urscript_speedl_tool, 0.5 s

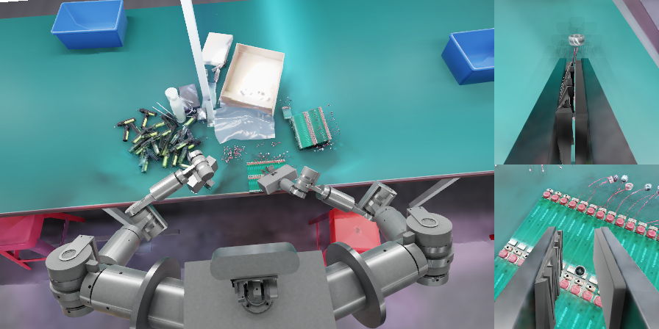R 59 1304 640, -41 63 65, 86 3 52, 17. L -231 1355 584, 0 100 -1, -58 0 -81, 1. Camera 1381, -2 89 46, 100 2 0

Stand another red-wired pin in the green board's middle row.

speedl(in_tool([0.000, 0.000, 0.000, 0.00, 0.00, 0.00]), a=5) # right
rq_move(208) # right
speedl(in_tool([0.004, -0.002, -0.015, 0.01, -0.01, -0.02]), a=5) # left
rq_move(254) # left
